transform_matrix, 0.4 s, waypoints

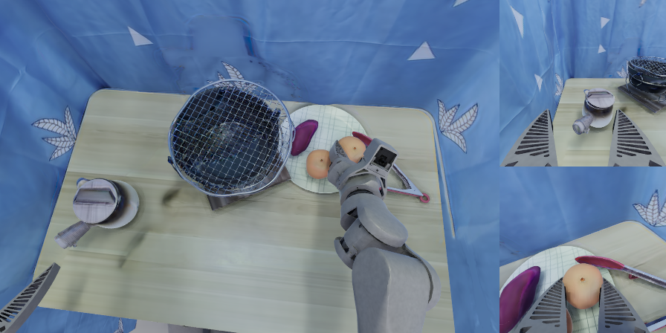R 559 -256 35, 68 -14 -72, -35 -92 -15, 66. L 230 381 185, 90 0 -44, 0 -100 0, 118. Base. Camera 302 -57 679, 29 8 -95, 10 -99 -5
right matrix: 0.648 -0.353 0.675 0.559 -0.359 -0.923 -0.139 -0.256 0.672 -0.152 -0.724 0.035; gripper: 0.066
left matrix: 0.436 -0.001 0.900 0.230 -0.002 -1.000 -0.001 0.381 0.900 -0.002 -0.436 0.185; gripper: 0.118
base: 0.000 0.000 0.000

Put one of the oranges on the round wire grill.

right matrix: 0.642 -0.355 0.680 0.552 -0.369 -0.920 -0.132 -0.248 0.672 -0.166 -0.721 0.070; gripper: 0.025
left matrix: 0.433 0.003 0.901 0.230 0.001 -1.000 0.003 0.382 0.901 0.000 -0.433 0.186; gripper: 0.120
